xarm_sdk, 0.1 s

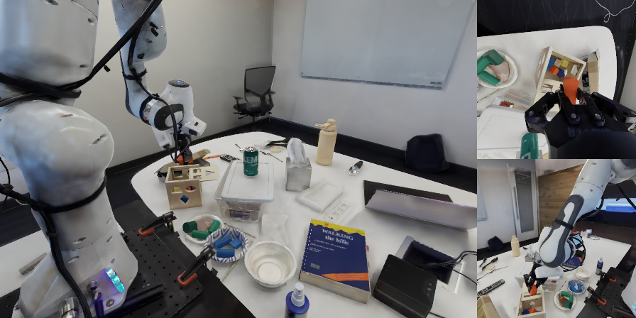R 424 331 211, 11 30 -95, 26 91 32, 31. Camera -20 -459 646, 62 64 -45, 71 -70 -2
arm.set_servo_cartesian([423.9, 330.8, 210.8, 161.6, 1.1, 163.7])
arm.set_gripper_position(299)

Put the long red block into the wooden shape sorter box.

arm.set_servo_cartesian([432.3, 354.2, 202.0, 160.2, 0.1, 160.8])
arm.set_gripper_position(0)
